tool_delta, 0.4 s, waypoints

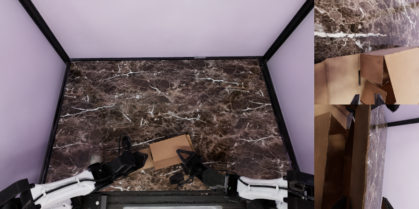R 89 807 140, -69 34 64, -10 -92 37, 42. L -63 851 138, 57 71 41, 69 -69 22, 15. Camera 908, -1 91 42, 100 1 0

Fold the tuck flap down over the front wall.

R500500500 L505516500493502500499
